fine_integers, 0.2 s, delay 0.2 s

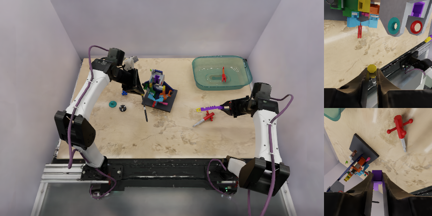R 272 -287 193, 52 21 -83, -82 -17 -55, 16. L 333 110 233, 22 -59 -77, -14 -80 58, 13. Camera -155 12 954, 48 0 -87, 0 -100 0
27226,-28683,19287,-20451,16056,-3925,1626,33265,10987,23280,24822,-778,3401,1279

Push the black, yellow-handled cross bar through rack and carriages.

28867,-24844,24649,-21495,11534,-6158,0,34216,5286,27260,22786,-2442,4159,0
